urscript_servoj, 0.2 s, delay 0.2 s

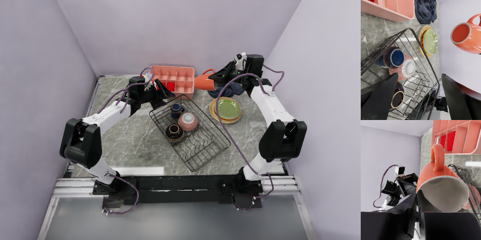R joints 1 97 85 -14 -45 53, 447 -159 307, 62 73 -30, 5 -42 -91, 5. L joints -20 96 66 0 27 -51, 396 54 201, 57 -70 -43, -6 -56 83, 86. Camera -126 10 857, 51 -2 -86, -1 -100 2
servoj([0.0092, 1.6932, 1.4801, -0.2419, -0.7936, 0.9223]) # right
rq_move(240) # right
servoj([-0.3559, 1.6780, 1.1478, 0.0076, 0.4717, -0.8988]) # left
rq_move(2) # left

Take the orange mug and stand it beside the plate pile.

servoj([-0.1061, 1.7835, 1.7290, -0.6812, -0.6947, 0.5696]) # right
rq_move(255) # right
servoj([-0.4576, 1.7432, 1.3277, -0.3227, 0.2027, -0.7668]) # left
rq_move(0) # left
